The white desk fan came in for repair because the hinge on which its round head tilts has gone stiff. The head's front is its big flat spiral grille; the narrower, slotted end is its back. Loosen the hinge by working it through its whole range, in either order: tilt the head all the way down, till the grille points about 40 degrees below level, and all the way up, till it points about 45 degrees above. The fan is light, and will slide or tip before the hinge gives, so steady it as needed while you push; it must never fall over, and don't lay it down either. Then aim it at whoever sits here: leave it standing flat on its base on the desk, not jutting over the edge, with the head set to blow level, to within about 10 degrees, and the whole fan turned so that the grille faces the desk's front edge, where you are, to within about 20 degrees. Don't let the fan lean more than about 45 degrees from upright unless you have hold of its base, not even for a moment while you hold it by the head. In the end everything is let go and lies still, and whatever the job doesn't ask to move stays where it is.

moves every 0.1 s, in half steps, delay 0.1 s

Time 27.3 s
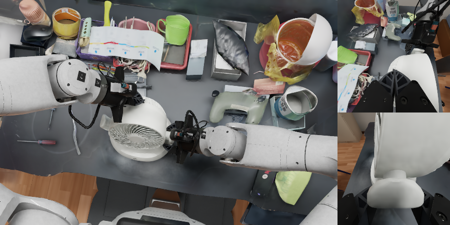C579 R496743275433573515521500598041e598645250 L481712298557582501500502400000e402596266

L494526499
L494526499
L494528497
L493528495
L493528493
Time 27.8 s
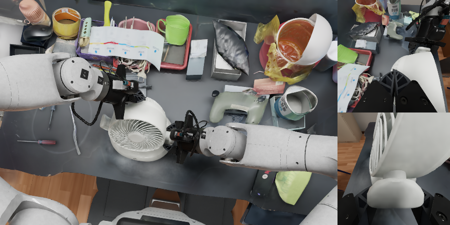C579 R496743275433573515521500598041e598645250 L481715300557582502500502400000e404598269

L493528493
L493530491
L493530489
L493528487
L492526485
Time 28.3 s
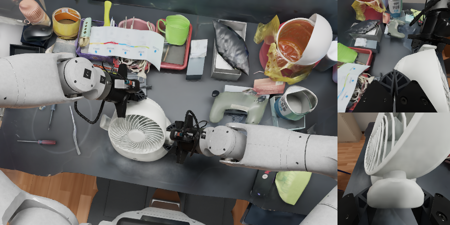C579 R496743275433573515521500598041e598645250 L481719302557582502500502400000e405601272

L492524485
L490524485
L490524483
L492524483496502504500
L492526481494502505500
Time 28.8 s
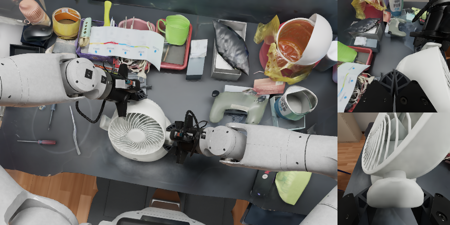C579 R496743275433573515521500598041e598645250 L482722303557582503501503400000e406603273

L492526479494502503500
L492510479494502503500
L492494481494502503500
L494482484494502503500
R502500504 L497476490
